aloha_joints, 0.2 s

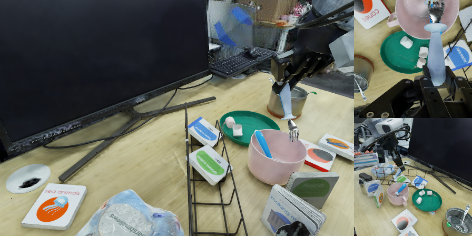R joints -2 -14 5 -149 -22 154 49, 503 8 225, 34 -17 -92, 47 88 1, 24. Camera 351 502 432, 57 -62 -54, -72 -69 3
[-0.031, -0.248, 0.085, -2.601, -0.378, 2.683, 0.852, 0.27]

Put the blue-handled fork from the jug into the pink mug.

[-0.040, -0.190, 0.052, -2.555, -0.361, 2.682, 0.788, 0.00]
